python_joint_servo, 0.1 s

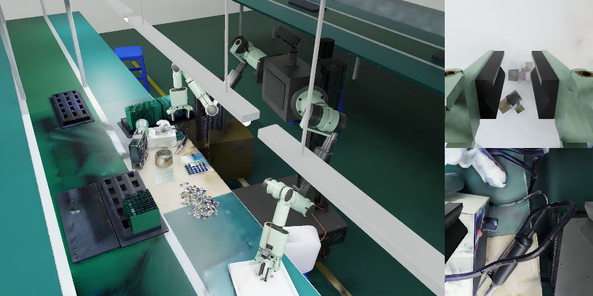R joints 136 -97 -42 -110 -43 138 38, 402 -461 104, -1 -2 -100, -100 0 1, 75. L joints 67 90 -124 -114 11 114 -8, 387 688 45, 32 23 -92, 53 -85 -3, 21. Camera 867 1535 1282, -28 -78 -56, -94 34 0
right.servo_j([2.382, -1.695, -0.741, -1.926, -0.753, 2.405, 0.656])
right.gripper.move(0.075)
left.servo_j([1.164, 1.574, -2.161, -1.981, 0.187, 1.991, -0.135])
left.gripper.move(0.021)

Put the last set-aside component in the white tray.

left.servo_j([1.146, 1.555, -2.155, -2.004, 0.182, 2.033, -0.131])
left.gripper.move(0.023)
